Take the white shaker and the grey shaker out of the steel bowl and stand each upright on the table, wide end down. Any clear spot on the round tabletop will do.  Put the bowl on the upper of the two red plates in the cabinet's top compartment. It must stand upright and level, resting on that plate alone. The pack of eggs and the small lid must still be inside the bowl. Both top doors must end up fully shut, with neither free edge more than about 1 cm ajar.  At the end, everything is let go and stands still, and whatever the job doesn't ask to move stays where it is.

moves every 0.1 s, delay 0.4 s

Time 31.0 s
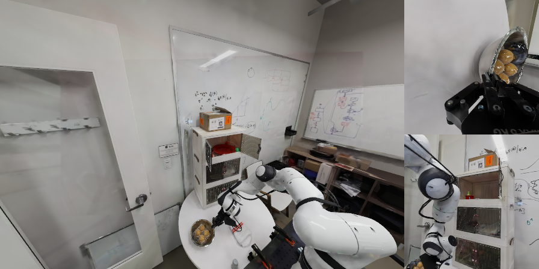C519 R517767416438575477430434473009e610625396

R502504497
R502503497
R503503497
R503503497
R503503497
R503493497
R503483497
R512464500499497500490
R521445503500496499490
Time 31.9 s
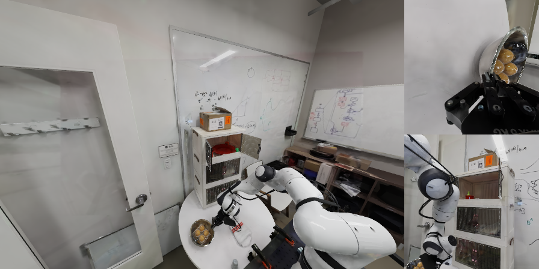C519 R517767416438575477430434473009e609624396

R535422506499495500490
R547404506498496500490
R558395503496498500491
R564392499496501500491
R566394495495505500491
R565397492495508499491
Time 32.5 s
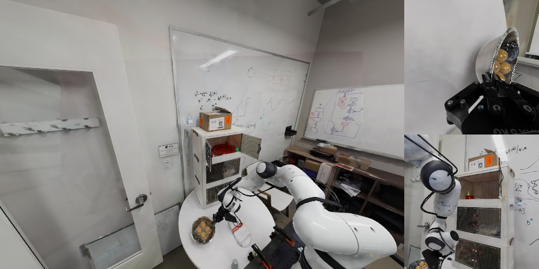C519 R521756421439576478430435469009e613613396

R564400491495511499491
R563402490496513498491
R562403491496517498491
R563405491496520498491
R563407492496524498491
